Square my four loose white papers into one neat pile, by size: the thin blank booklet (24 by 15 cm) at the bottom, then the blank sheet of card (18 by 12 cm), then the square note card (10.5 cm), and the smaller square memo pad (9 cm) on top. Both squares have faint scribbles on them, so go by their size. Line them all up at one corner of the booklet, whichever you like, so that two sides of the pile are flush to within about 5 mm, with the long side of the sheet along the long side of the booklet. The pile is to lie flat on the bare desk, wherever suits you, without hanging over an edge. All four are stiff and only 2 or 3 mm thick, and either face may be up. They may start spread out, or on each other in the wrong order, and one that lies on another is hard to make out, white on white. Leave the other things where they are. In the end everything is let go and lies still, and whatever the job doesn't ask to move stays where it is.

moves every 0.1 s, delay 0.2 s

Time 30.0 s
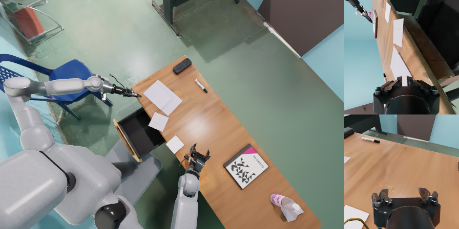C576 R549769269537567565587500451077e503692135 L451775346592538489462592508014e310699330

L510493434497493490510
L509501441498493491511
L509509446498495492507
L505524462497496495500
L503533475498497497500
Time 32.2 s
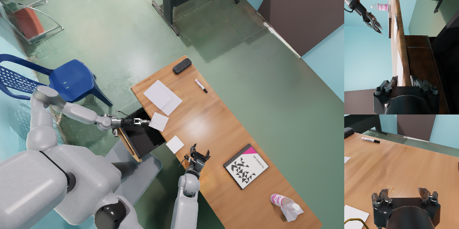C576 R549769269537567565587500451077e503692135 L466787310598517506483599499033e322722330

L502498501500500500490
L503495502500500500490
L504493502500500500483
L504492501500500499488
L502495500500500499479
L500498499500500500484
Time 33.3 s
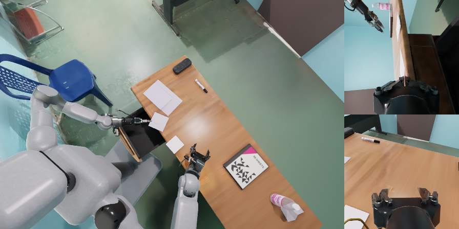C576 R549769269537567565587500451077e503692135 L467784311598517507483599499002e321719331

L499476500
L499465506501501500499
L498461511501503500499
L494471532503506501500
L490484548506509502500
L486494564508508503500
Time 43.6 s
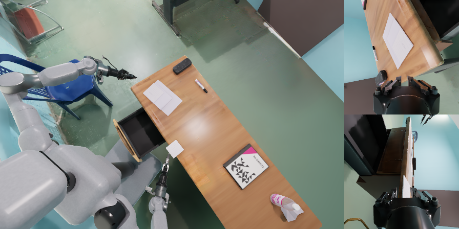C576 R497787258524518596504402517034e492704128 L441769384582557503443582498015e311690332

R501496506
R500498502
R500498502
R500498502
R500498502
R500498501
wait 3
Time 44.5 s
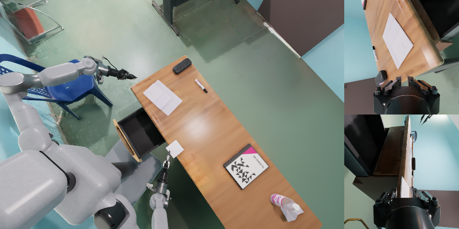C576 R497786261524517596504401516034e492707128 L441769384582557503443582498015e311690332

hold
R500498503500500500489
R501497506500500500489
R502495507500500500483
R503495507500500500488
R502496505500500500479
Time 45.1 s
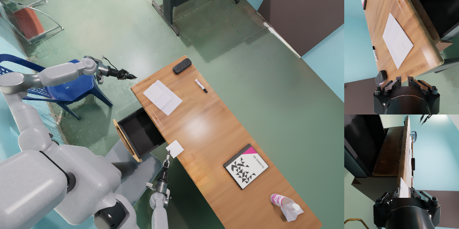C576 R497785263523517596505402517021e492707129 L441769384582557503443582498015e311690332

R501498502500500499484
R500500500500500499494
hold
hold
hold
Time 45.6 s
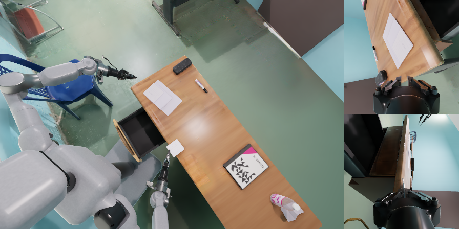C576 R498784264523517596504401516003e493706129 L441769384582557503443582498015e311690332

R501488500
R500476500
R490473518500499501498
R482478534500498503498
R479481547501498504498
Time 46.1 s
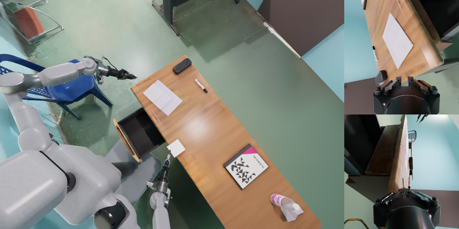C576 R497779266523519595505402518003e495706131 L441769384582557503443582498015e311690332

R477487552501498504498
R476488555501498504498e476564510
R476489555501498504498e478565519
R477489555501498503498
R477491555500498503498
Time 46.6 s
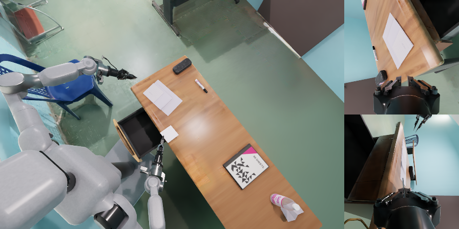C576 R486774291519522596511403520003e488728137 L441769384582557503443582498015e311690332

R478493555500498503498
R478495554501498503498e482552548
R478497553500498503498e480546551
R478499553499498504498
R478498554499498504498
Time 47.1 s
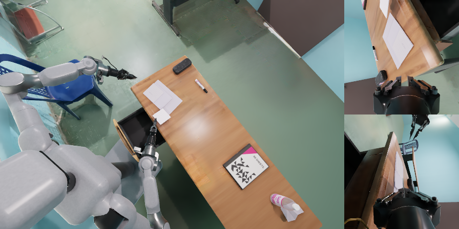C576 R473772320514524596516404522003e480754159 L441769384582557503443582498015e311690332

R479500554499498504498
R478501554499498504498
R479502553498498504498e482517557
R480503550498498503498e483512553
R482503548499499503498
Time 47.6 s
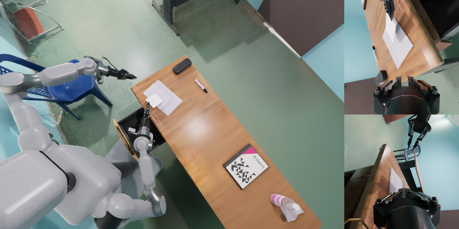C576 R460772350507528596524406525003e473768189 L441769384582557503443582498015e311690332

R487504536
R491503524499499501498
R497503511e507497512
R500501503e508497504
R502501500
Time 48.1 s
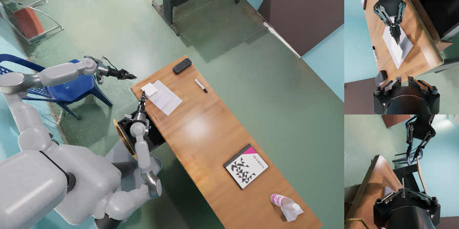C576 R454772364504529596526407527003e469770204 L441769384582557503443582498015e311690332

hold
hold
R505503495
R509504490501499501498
R510504489
R509503491500499500498e515495489
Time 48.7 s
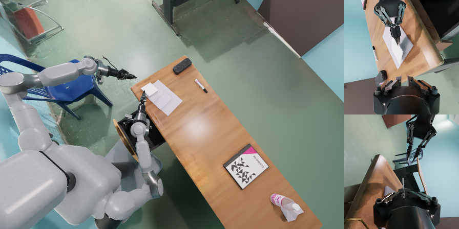C576 R456773362503528596526407527003e471770204 L441769384582557503443582498015e311690332

R503503495e514495495
R502503499
R499502500500499500514
R500502500500500500514
R501500500500500500511
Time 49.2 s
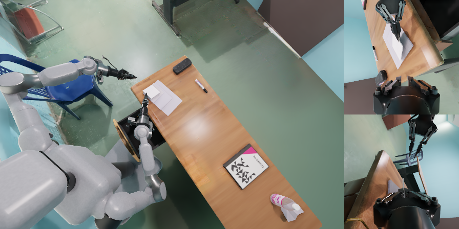C576 R458775360502528596526407527004e475768200 L441769384582557503443582498015e311690332

hold
hold
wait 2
R499505498
R497510496
R496514496
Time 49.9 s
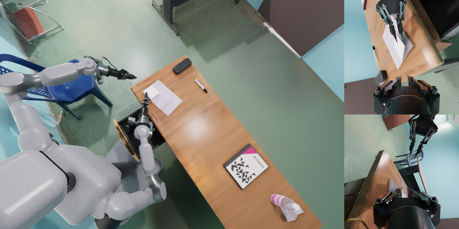C576 R458775359502528596526407527015e475768199 L441769384582557503443582498015e311690332

R496513497
R496507496e505498497
R494503494e506498496
R494499494
R493498495
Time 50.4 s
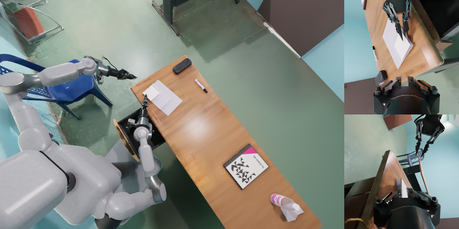C576 R456781357502529596526407527015e475768197 L441769384582557503443582498015e311690332

R493492493
R492484491
R497478482501500500524
R502478474501500500524
R509479468501500500540 L500500500500500500536
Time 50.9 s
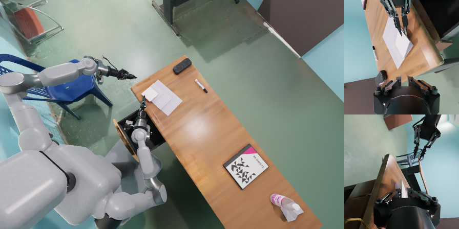C576 R454775352502529596526407527023e476767193 L441769384582557503443582498015e311690332

R511479466501499501537 L500500500500500500536
R510485472500500501540e499496471 L500500500500500500540
R506488480500500500525e493499479 L500500500500500500540
R501493490501500500512 L500500500500500500533
R501496497 L500500500500500500518
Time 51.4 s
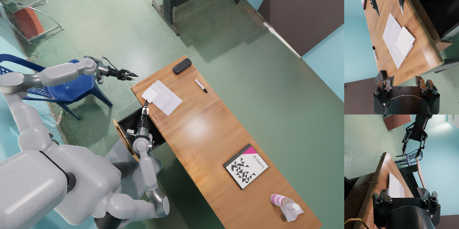C576 R459768338502529596526407527086e479765181 L441769384582557503443582498075e311690332

L500500500500500500506
hold
hold
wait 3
R506503509496494497486 L502502494494489500500
R512506518492488494486 L504503489487479500500
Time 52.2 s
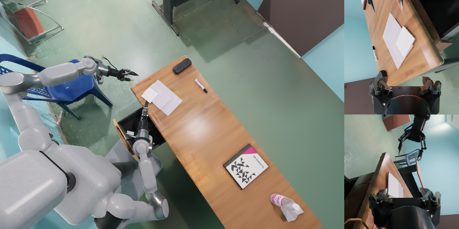C576 R459767337502528596526407526087e481763181 L441769384582557503443582498087e311690331

R525505527490486491472 L505505478485479500496
R525508529488484490479 L505505479485479500500
R528508531488483489468 L506504479485478499494
R528509531488483489478 L506503480486478499500
R527509531488484490468 L507503479485478499495
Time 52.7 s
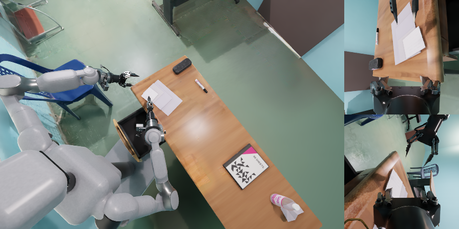C576 R465771349480547586501413548049e495756198 L442772378576561523454576454083e308690330

R526509531488484490478 L508502480485478499500
R525511529488484490470 L508502480486479500495
R525512527488485491480 L508503480486479500500
R521514522493493495491 L508502481486478499495
R519515519 L508502481486478499500
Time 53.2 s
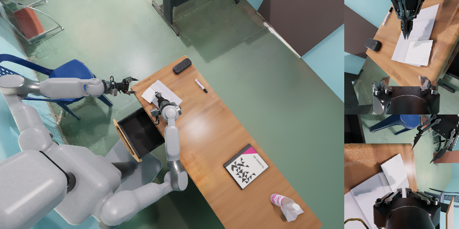C576 R475776363465569564467427560000e505743222 L444774370563569536482558420076e313691333

R509514507 L508503482486478499495
R503504503 L508503483486479500500
L504502486487478501495
L505502486487478500500
Re506492500 L507503485486478500495e530494512
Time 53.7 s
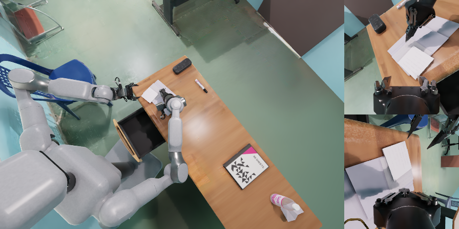C576 R480779367466570563467429562000e505739231 L447777361547579539522533408070e326689340

Re507491500 L507502486486477500500e532490511
R503501499 L506501490488478500495
L506503489487478500500
L506504490487478500495
L505504491488479500500
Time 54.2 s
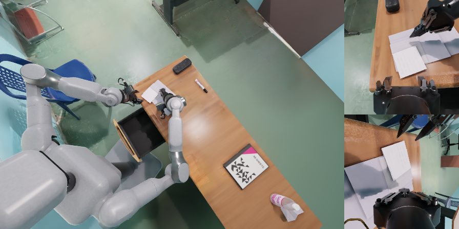C576 R480779367466570563467429562000e506737231 L449779352531590532559509420063e340688345

L505508489494489500500e516500503
Re505493500 L507511487e514502502
Re506492500 L502513490
L499512496
L498508500
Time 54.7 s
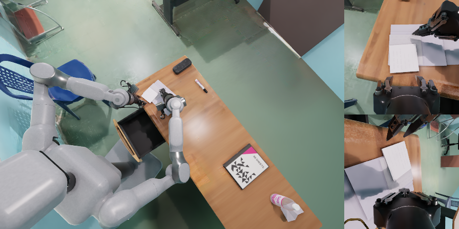C576 R480779367466570563467429562000e507736230 L452783346526592528573501431060e348689346

L499504500
hold
hold
hold
hold
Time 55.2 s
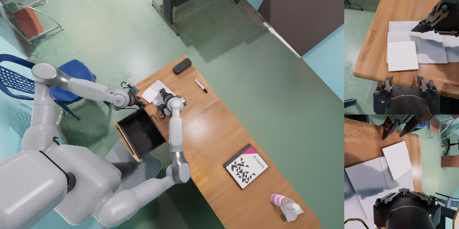C576 R480780367466570563467429562000e507735231 L452785346526593528572501431060e349690346

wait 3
R499506505 L501500501
R497513509 L502501502
R497514505 L502502503
R499511501 L502502503500499500500
R501509500 L502502503
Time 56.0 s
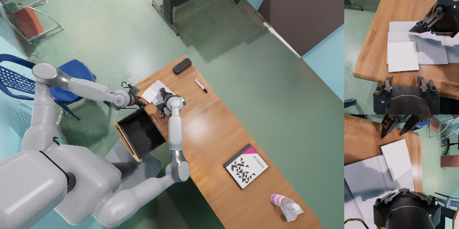C576 R479782369466570563467429562000e507735232 L452785347526593528573501431060e349690346

R499509500 L502502503
R499507499e503496501 L503501505
R499504499e504494501 L504500507
R502504498 L504499508
R501503499 L505499508
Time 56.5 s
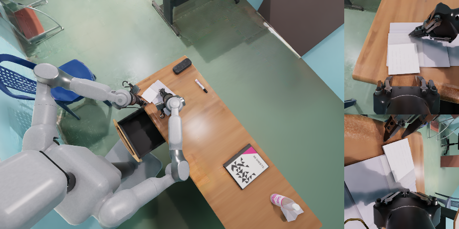C576 R479785370466570563467428561000e507735232 L454786349525593528573501432060e350691347

R501503499 L505499508
R501503499 L505499508
R501503499 L505499508
R501503499 L505499508
R501503499e503495501 L503499505
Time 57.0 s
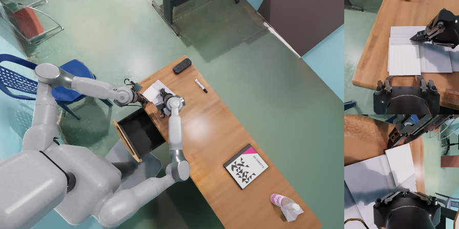C576 R479785370466570563467428561000e507734232 L456786352525593528573501432060e352690347

R501502499e503495501 L501499502
R501502499
R501502499
R501502499
R501502499
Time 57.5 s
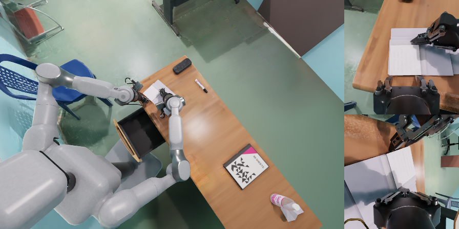C576 R479785370466570563467428561000e508734232 L457786354525593528573501432060e351690347

R501502499
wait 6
R500494499 L495498500500500500478
R500487498 L490497501500500500478
R496488487 L487499505500500500462
R489489479 L486501508499500500473
R483491473 L485502510499500500469
R481492472 L485502512500500501481
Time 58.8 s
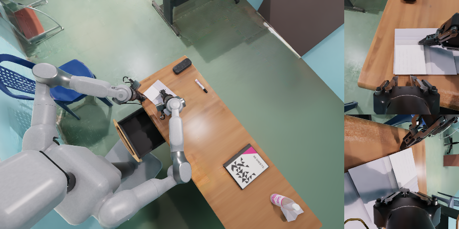C576 R480784364468571562467430563000e510734227 L453785356526593528573500432019e348690346

R483494475 L484503512500500501492
R485495479 L484502513
R489498489 L494503515e498492500
R492502497 L507504516e511492502
R494501500 L511503515
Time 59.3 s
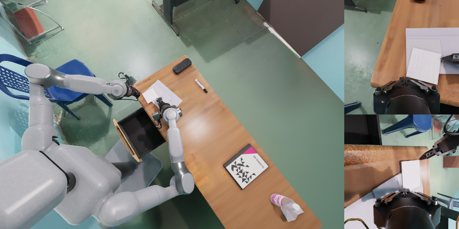C576 R474784352467571563467429562000e512736216 L448785364526593528573500432000e343689345

R495501500 L510504513
R494500501 L507504505
R493500502 L504503498
R492500503 L503503494e507491501
R492501503 L503502494e508490501
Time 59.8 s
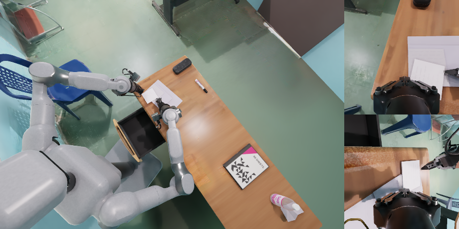C576 R473784353467570563467429562000e512736216 L453786367525593528573501432000e348686346

R494501502 L501501496
R495500500 L499502497
R496500500 L499503497
R496500500 L499503497
R496500500 L499503497
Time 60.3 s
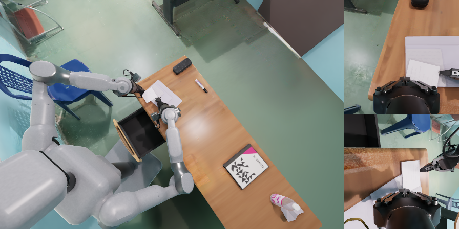C576 R473784353467570563467429562000e512736217 L453786367525593529573501432000e349684346

R496500500 L499502497
R496500500 L499502497
R496500500 L500501498
R496500500 L500501498
R496500500
R496500500
R496500500
R496500500
R497495499 L499495500
R498490498 L498489501
R498486498 L498484504
R499482500 L498481509
R498482503 L499484507501499499514
R497485504 L499489505501499499509e499487499
R500489515 L497495494502499499517e500488499
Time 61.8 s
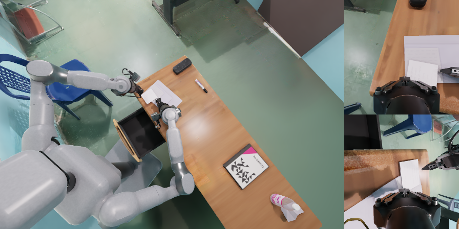C576 R474781352467571562467430563000e512735218 L452781365525593526573500431002e348682346

R505491526 L496498483502499500512
R508492533 L494499472501499501530
R511493535 L494497471501499500525
R510495532 L495498472501500499533
R508499527 L495499477501500499522
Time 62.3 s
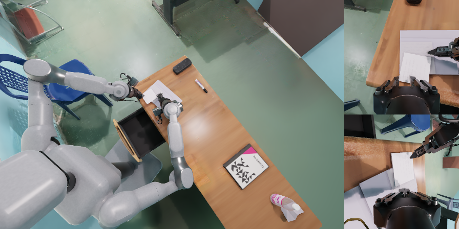C576 R477780364466571562466430563000e510734226 L450781352525593527573500432042e348680346

R503504515 L496505489501500500513
R499506507 L498509499
R498504504 L499511504
R496501503 L500512506
R496500503 L500507507e499509500
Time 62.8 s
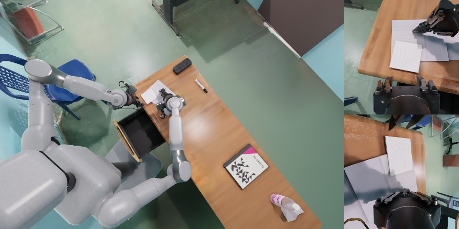C576 R480785369467571562467429563000e508733232 L449785346525593527573500431059e348681346

R496503502 L500501507e498506500
R496502502 L501497507
R496502500 L501496508
R496502500 L500497508
R497502500 L500497508
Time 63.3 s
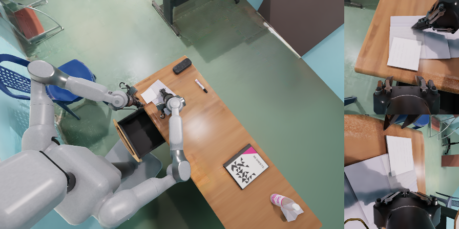C576 R480785369467570563467429562000e508734232 L449787345525593527573500431059e348683346

R497502500 L500498505
R496502500 L501498503
R496501500 L501499502
R497501500
R497502500
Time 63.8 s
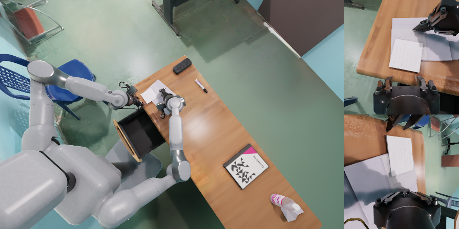C576 R480785369466570563467429562000e508734232 L449786347525593528573501432059e349683346

R496502500
R496501500
R497501500
R497502500
R496502500 L503500502
R496501500 L506500504
R497501500 L508500505
R497502500 L508500505
R496502500 L508500505
R497501500 L508501504
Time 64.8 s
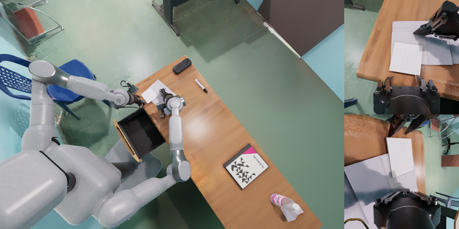C576 R480785369466570563467429562000e508734232 L451786350525593528573501432059e350683347

R497501499 L508501504
R497502499 L507501504
R496502500 L504501502
R496501500
R497501499 L500501498
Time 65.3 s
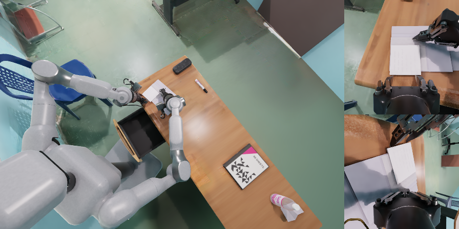C576 R480785369466570563467429562000e508734232 L455786353525592529574501432059e353683347

R497502499 L500501497
R496502500
R496501500
R497501499
R497502499
R496502500
R496501500
R497501499
R497502499
R496502500
R496501500 L501500502
R497501499 L502500503
R497502499 L503500504
R496502500 L503500504
R496501500 L503500505
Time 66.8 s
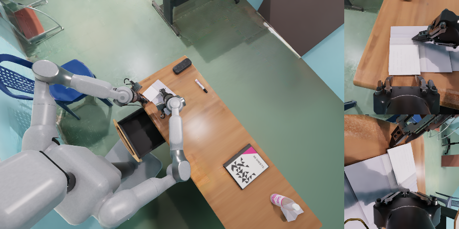C576 R480785369466570563467429562000e508734232 L456786352525593528573501432059e354683347

R497501499 L503500505
R497502499 L501500504
R496502500 L500500502
R496501500
R497501499
